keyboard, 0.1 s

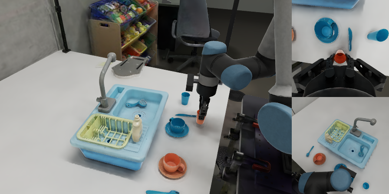R 233 576 680, 0 100 0, 22 0 98, 37. Camera 642, 0 59 81, 100 0 0

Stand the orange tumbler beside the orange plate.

> x37
